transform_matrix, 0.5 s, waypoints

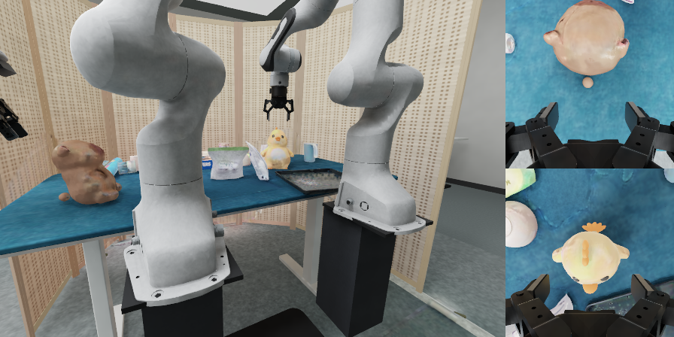R 570 -298 239, 0 0 -100, -45 -89 0, 85. L 336 596 204, 6 -42 -90, -99 -14 0, 70. Camera -437 277 251, 89 -39 -22, -40 -92 1
right matrix: 0.893 -0.451 0.004 0.570 -0.451 -0.893 -0.005 -0.298 0.006 0.003 -1.000 0.239; gripper: 0.085
left matrix: 0.127 -0.990 0.061 0.336 -0.896 -0.141 -0.422 0.596 0.426 -0.001 -0.905 0.204; gripper: 0.070

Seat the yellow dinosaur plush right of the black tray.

right matrix: 0.897 -0.443 0.003 0.571 -0.443 -0.897 -0.005 -0.298 0.005 0.003 -1.000 0.164
left matrix: 0.127 -0.990 0.061 0.336 -0.896 -0.141 -0.422 0.595 0.426 -0.001 -0.905 0.204
